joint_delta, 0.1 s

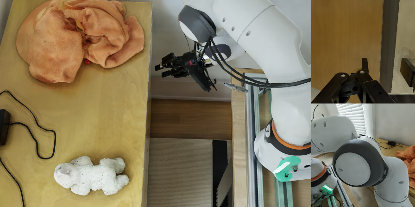R joints -45 82 -21 -96 122 104 -75, 361 -408 -252, 86 10 -50, 50 2 86, 49. Camera 308 432 1033, 4 -48 -88, -100 -9 0

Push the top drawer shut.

R495525502514501493482501
